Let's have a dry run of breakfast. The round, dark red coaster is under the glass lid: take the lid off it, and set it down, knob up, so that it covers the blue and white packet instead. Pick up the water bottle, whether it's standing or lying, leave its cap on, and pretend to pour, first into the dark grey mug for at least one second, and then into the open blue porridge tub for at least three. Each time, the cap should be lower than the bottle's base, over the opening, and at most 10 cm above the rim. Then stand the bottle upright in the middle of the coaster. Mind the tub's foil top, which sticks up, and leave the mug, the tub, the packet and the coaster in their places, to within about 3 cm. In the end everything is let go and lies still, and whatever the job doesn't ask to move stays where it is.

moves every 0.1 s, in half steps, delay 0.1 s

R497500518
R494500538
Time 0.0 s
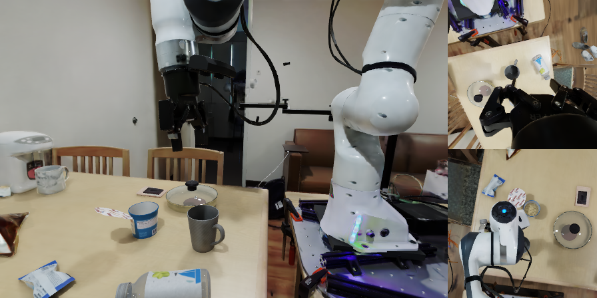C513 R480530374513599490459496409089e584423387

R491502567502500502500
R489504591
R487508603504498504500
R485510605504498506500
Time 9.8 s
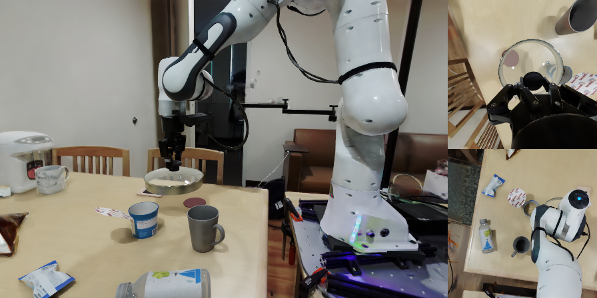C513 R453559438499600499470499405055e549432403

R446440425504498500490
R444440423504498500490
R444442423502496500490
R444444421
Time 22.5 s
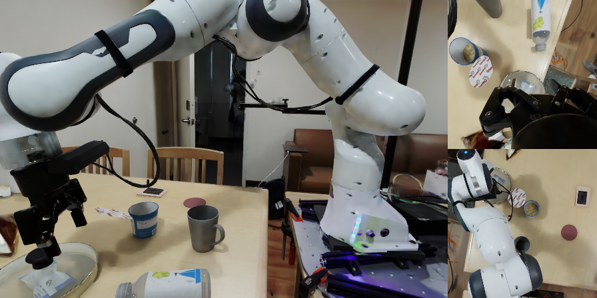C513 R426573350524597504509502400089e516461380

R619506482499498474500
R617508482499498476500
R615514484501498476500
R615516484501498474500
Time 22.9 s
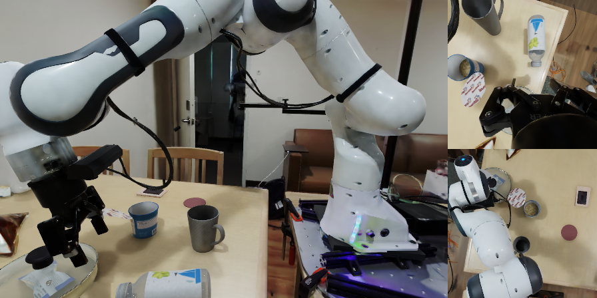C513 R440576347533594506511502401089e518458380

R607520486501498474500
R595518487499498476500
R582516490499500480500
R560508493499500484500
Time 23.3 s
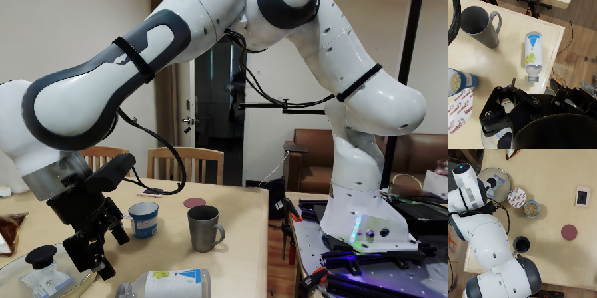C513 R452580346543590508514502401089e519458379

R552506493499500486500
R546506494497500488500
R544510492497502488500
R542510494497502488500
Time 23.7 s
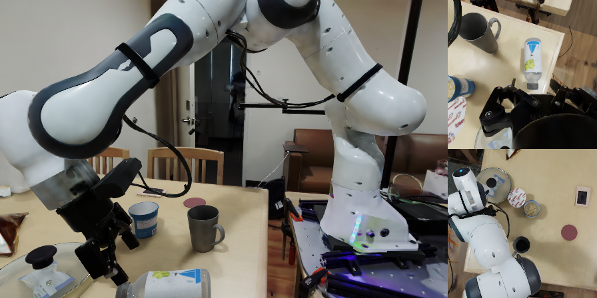C513 R456582346546588509515502401089e519458379

R536510494497502490500
R534510492498502492500
R532512492498502492500
R530514490496502494500
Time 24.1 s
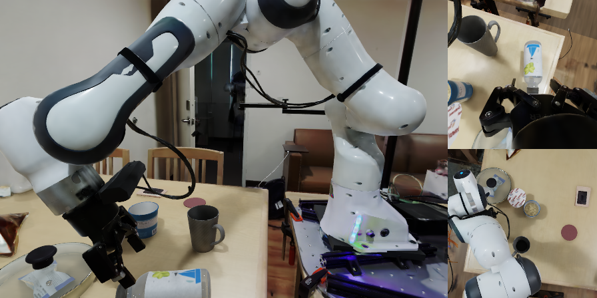C513 R459583346548587509515502401089e519458379

R526512491496502494500
R520510491496502496500
R515508489
R513506489
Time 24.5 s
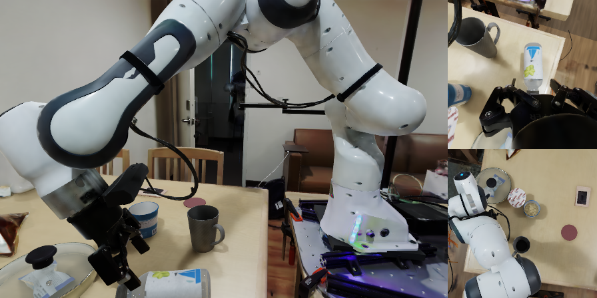C513 R460584346549587509515502401089e519458379

R511506489
R511506489
R510504491
R506504496
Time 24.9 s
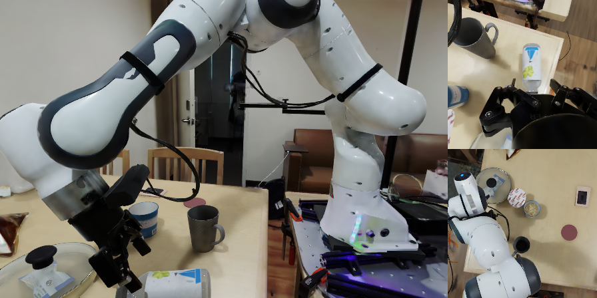C513 R462584345550586508514500401089e519458379

hold
R500500504
R498498504
R498496504
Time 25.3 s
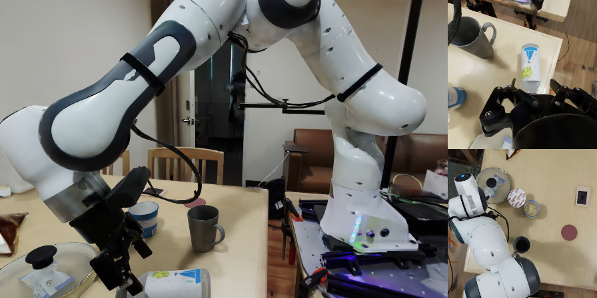C513 R462585345550586507514500401089e519458378

R500496502
R500496500
R500496500
R500496500
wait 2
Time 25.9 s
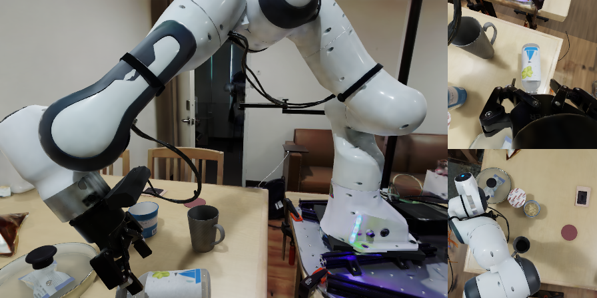C513 R462585345550587507514500401089e519457378

hold
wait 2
R508514502
R514526501
R524544503
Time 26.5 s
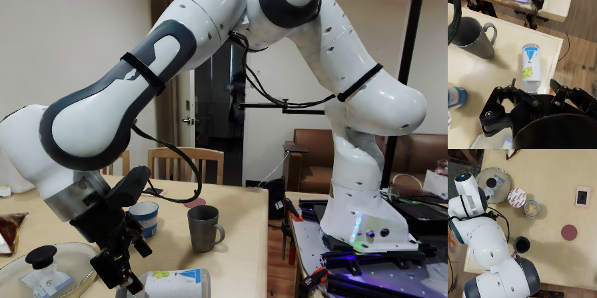C513 R463585345550586507514500401089e519457378

R530560502
R530562502
R528562503
R520552501
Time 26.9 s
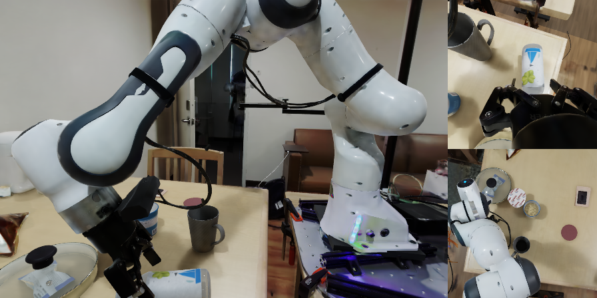C513 R468592346550586507514500401089e519458378

R514544499
R504532498
R498522496
R494516494
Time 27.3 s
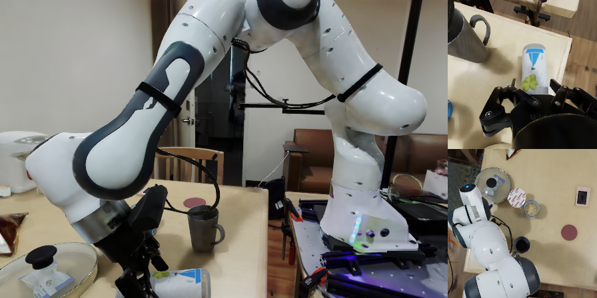C513 R470596346550586507514500401089e519458378

R494514494
R494514494
R494514494
R494512496
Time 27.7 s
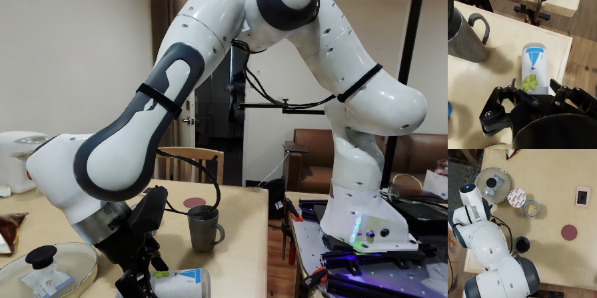C513 R470597346550586507514500401089e518459378

R494508498
R492502498
R492500498
R494498500
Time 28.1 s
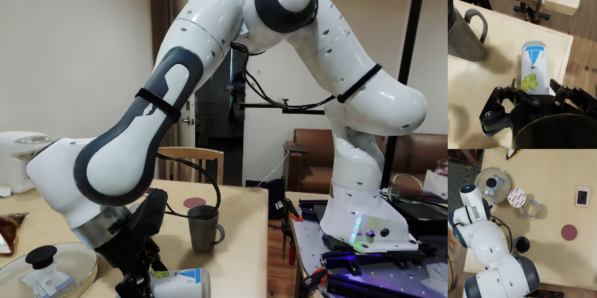C513 R469598346550587507514499401089e518460378

R498498500502500500489
R502498502502500500489
R502498502502500498493
R504498502
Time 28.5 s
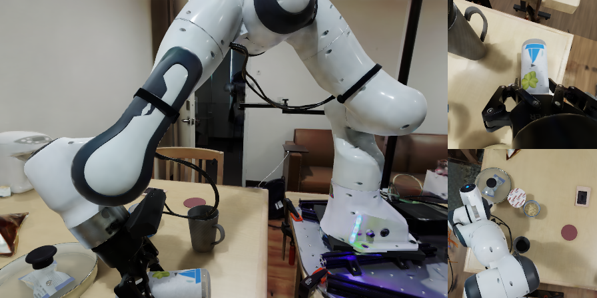C513 R469598346549587507514500401078e518460378

R504498500
R504498500
R504496500
hold
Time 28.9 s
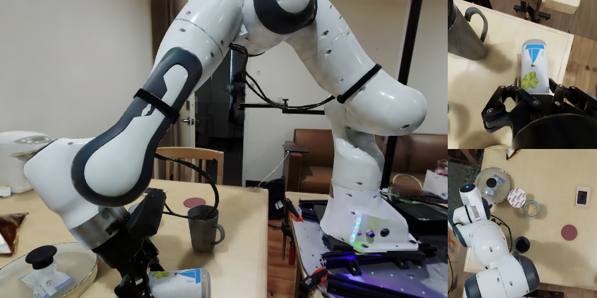C513 R469598346550586507514500401079e518460378

hold
hold
R500500500500500500460
R500500500500500500460
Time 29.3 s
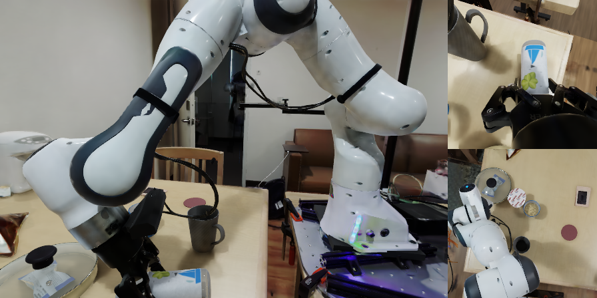C513 R469598346550586507514500401075e518460378

R500500500500500500460
R500500500500500500460
R500500500500500500460
R500500500500500500460
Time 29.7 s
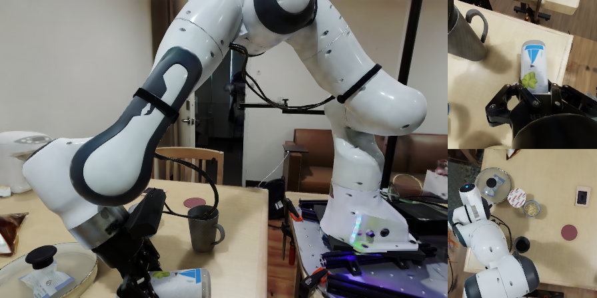C513 R469598346550586507514500401061e518460378

R500500500500500500460
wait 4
R500486500
R500470500
R500450500
R500430502
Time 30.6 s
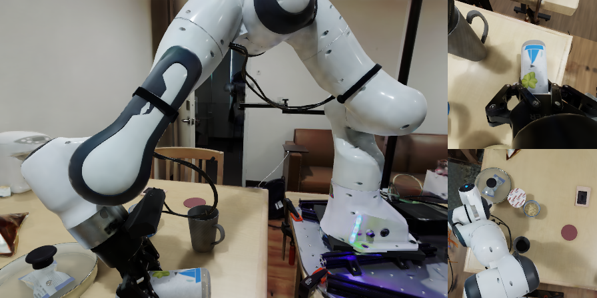C513 R469597345551586508514500401061e518459378

R502422504
R504420504
R506432504
R510446503
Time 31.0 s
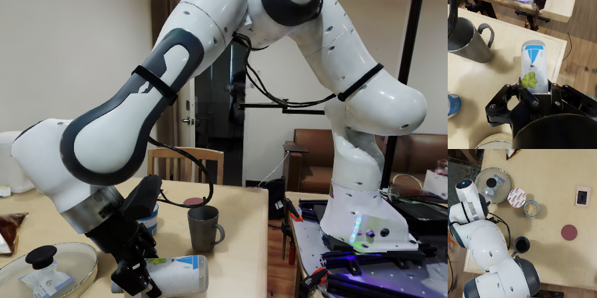C513 R468587345550586509515501401061e520456378

R512464503
R514478501
R516486501
R516488501
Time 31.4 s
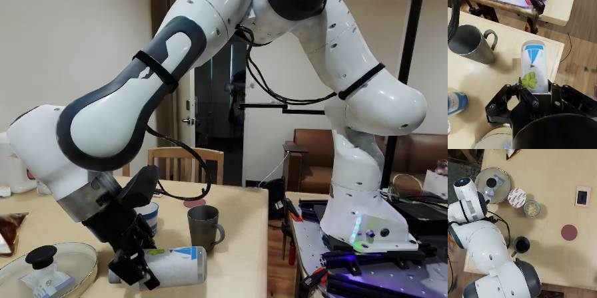C513 R467584345550586509515502401061e522454379

R516488501
R516488501
R514488501
R512488499
R506492500
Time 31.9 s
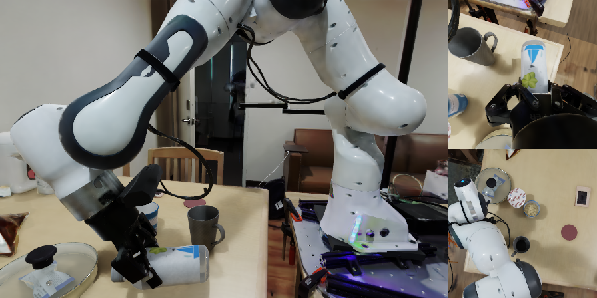C513 R469583346551586508514501401061e523453379

R502496498
hold
R498506498
R496506498
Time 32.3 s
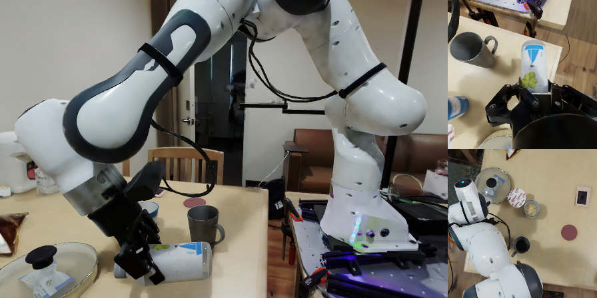C513 R470582346551586508514501401061e524452379

R494506498
R494506498
R496504498
R496504500
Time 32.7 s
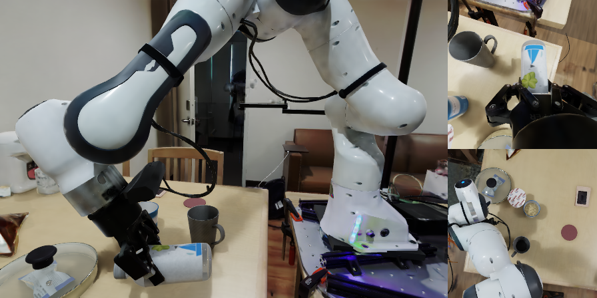C513 R469582346550586508514501401061e524452379

R498504500
R498504500
R498504500
R498504500
hold
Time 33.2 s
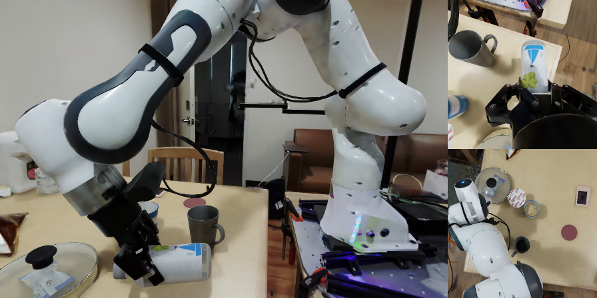C513 R469583346550586507514500401061e524452379

hold
hold
hold
hold
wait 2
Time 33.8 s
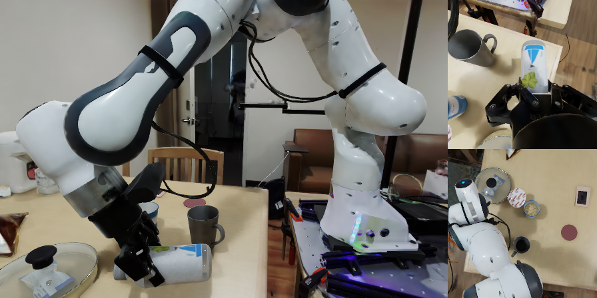C513 R470583346550586507514500401061e524452380

hold
R502484508498504498490
R509470516494506494490
R522450529489510491490
R534430540487512489490
R547418550485512487490
R559412555485512487490
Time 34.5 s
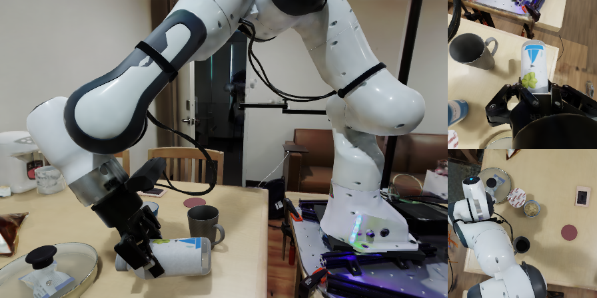C513 R470578350554584498508493401061e525449383

R567416557485512485490
R573420556487510485490
R577428558487510485490
R577432558487510485490
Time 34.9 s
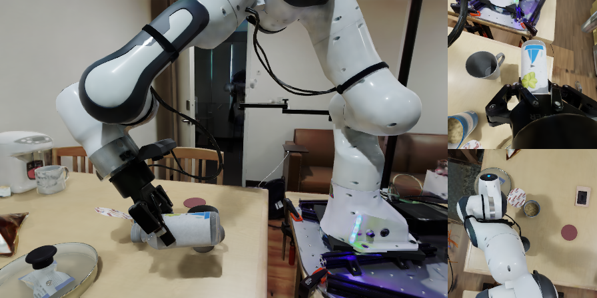C513 R476569358559580488500484401061e530444389

R579438560485512485490
R579440562485512487490
R580444566485512487490
R580446566485512487490
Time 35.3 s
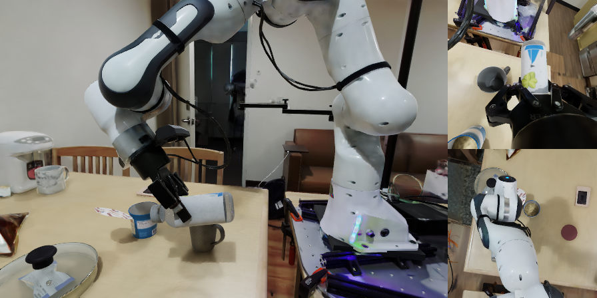C513 R483562367563574477493476403061e535439394

R580450566485514485490
R579454564485514485490
R577462560485514485490
R571468552485512485490
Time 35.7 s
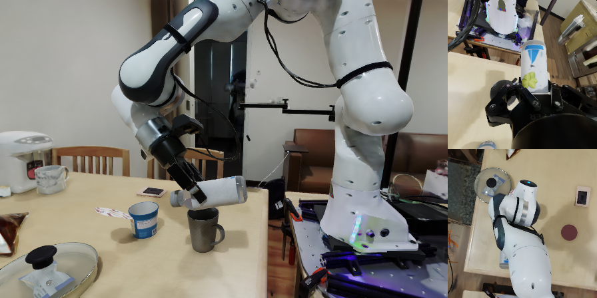C513 R491558377566568467484469406061e540437398

R564472543487510487490
R547476524491506490490
R541480518494506492490
R539480514496506492490
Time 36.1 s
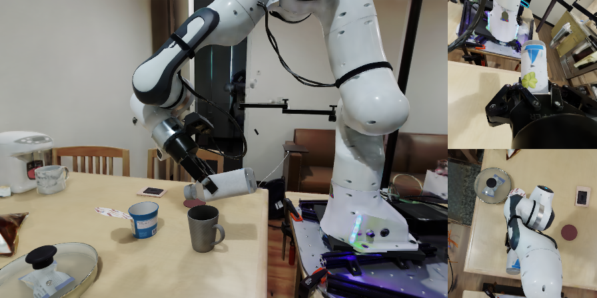C513 R497557383567562459478464409061e541436401

R539482514496506492490
R537482516494504492490
R535482514496504492490
R533484512496504492490
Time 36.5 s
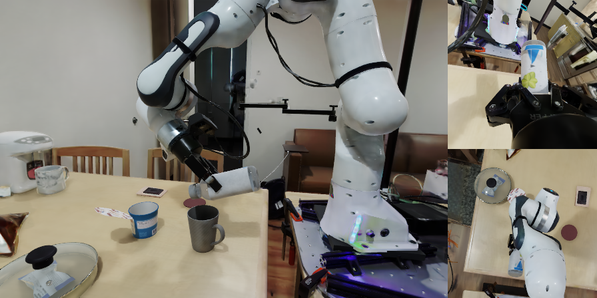C513 R499557386567560456475462411061e541436402

R531486510496504492490
R531488510494504492490
R526488509496504492490
R524488505496502492490
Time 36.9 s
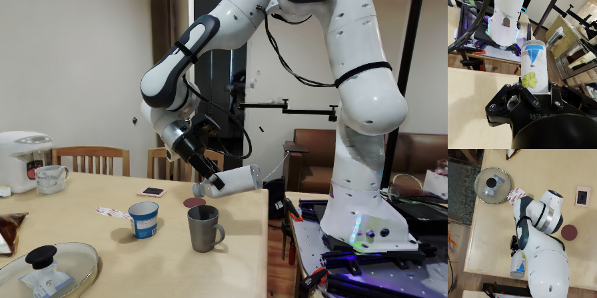C513 R501557388567558454473461412061e541436403

R520488501498502494490
R518490497
R516490497
R516490497
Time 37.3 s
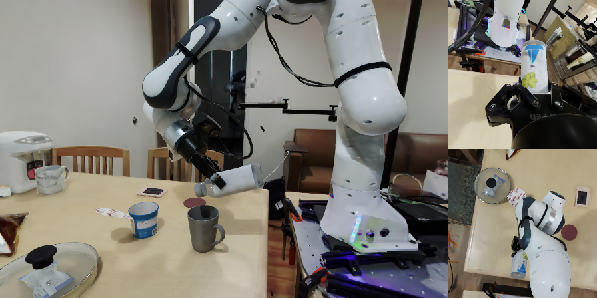C513 R502557388567557453472460412061e542436404

R514490499
R510492499
R506494500
R504494500
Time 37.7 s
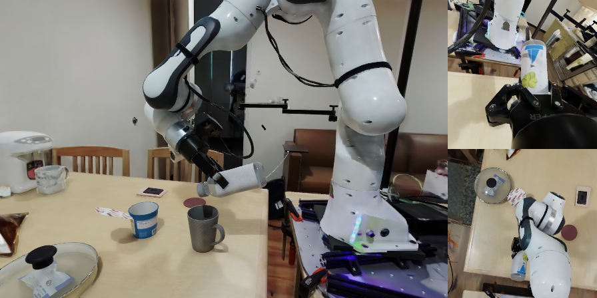C513 R503556388569555453472460413061e542436404

R502496500
R500496500
R500496500
hold
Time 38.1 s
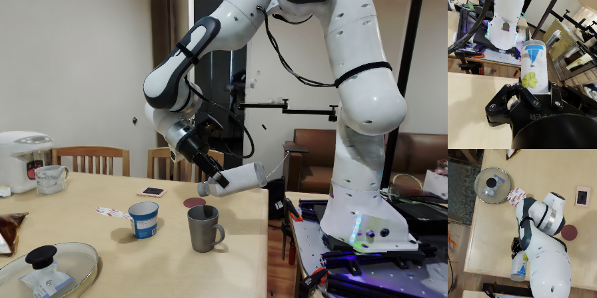C513 R503556388568555453472460413061e542436404

hold
hold
hold
hold
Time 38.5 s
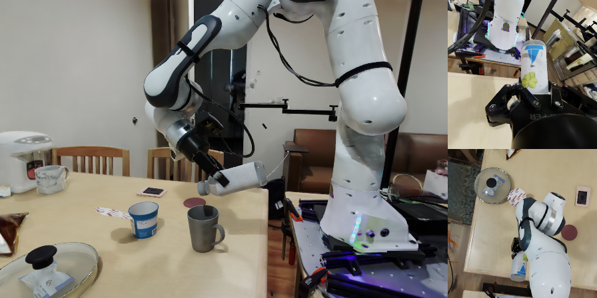C513 R504555388568555452472460413061e542436404

hold
R482502505498502500490
R466502510494502500490
R441504517490504501490
R421506524486504501490
R407512531482504501490
R402518533478504499490
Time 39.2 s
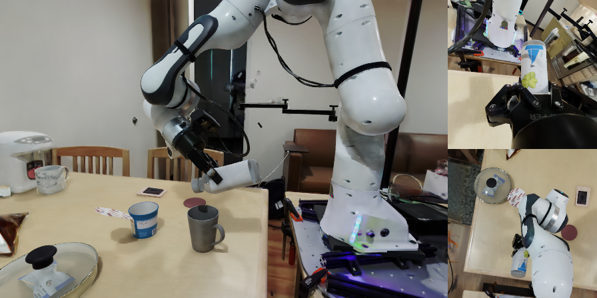C513 R497554390565556449469458415061e539438406

R400524533476502499490
R398526533476502499490
R398528533478502499490
R398528533478502501490
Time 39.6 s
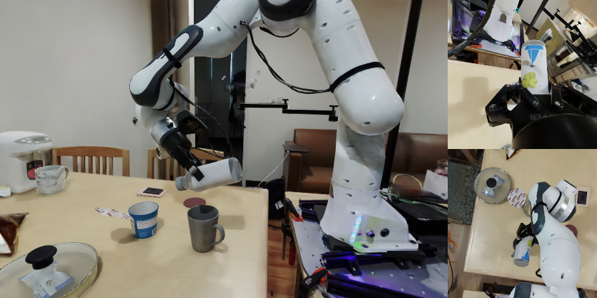C513 R485555394563552442466451420061e532446411

R398530533478500501490
R398530533478500501490
R401532531478500501490
R411534529478500501490
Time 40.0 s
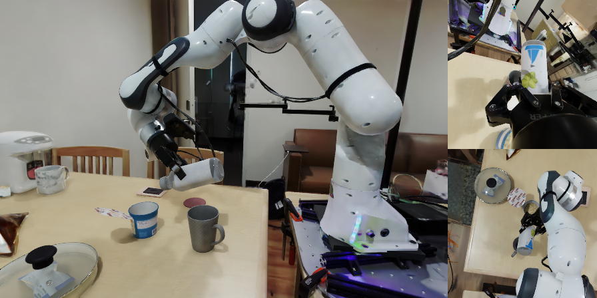C513 R473556398561548437465445424061e524456416

R421534524480500501490
R433532521482500501490
R443528517484500503490
R453524514486500503490
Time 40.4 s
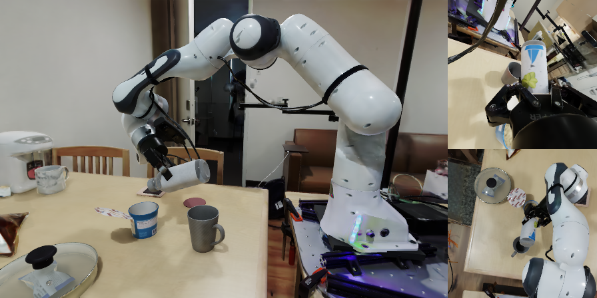C513 R464559401560544433464440429061e519466419

R459522512488500503490
R466520510488498501490
R468520510490498501490
R468522508490500501490
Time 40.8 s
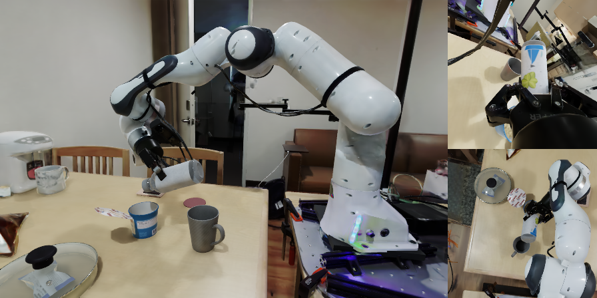C513 R461559402559542431464438431061e516471421

R468524508490500501490
R474522507490500501490
R480520505492500500490
R484518505494500500490
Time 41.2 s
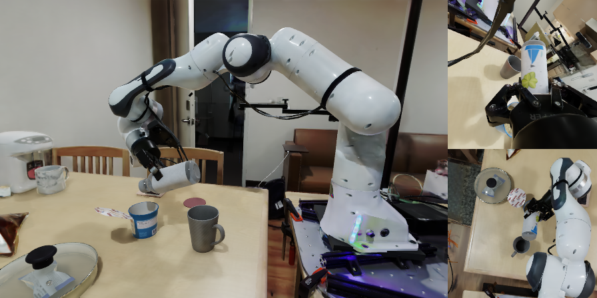C513 R458560403559541430464436432061e515475422

R488516503
R488514503
R490514503
R490514503
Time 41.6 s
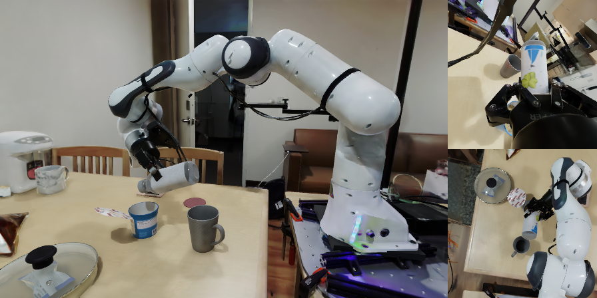C513 R458561402559540430464435433061e515477423

R492512502
R494506502
R496500502
R498496502
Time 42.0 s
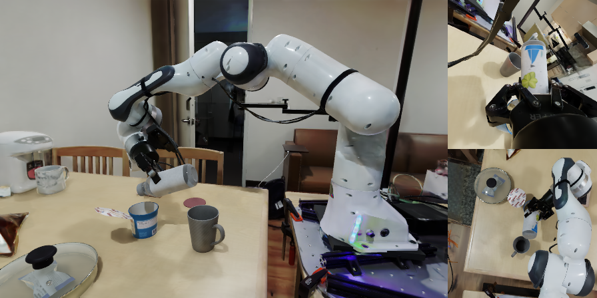C513 R457563403559539429464434434061e514480423

R500496500
hold
R504498500
R504500500
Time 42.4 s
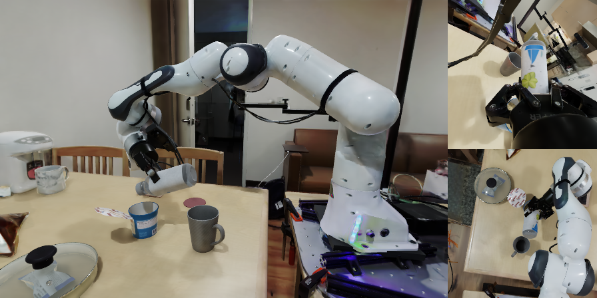C513 R456562403559539429464434434061e514480423

R504500500
R504500500
R504500500
R504500500
R504500500
R504500500
R504500500
R504500500
R504500500
R504500500
R504498500
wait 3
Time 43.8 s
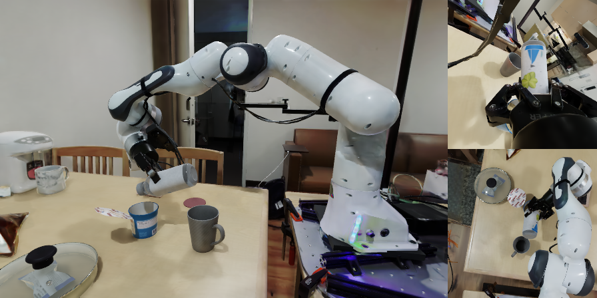C513 R457562403559539429464435434061e514480423

hold
hold
hold
R498504500
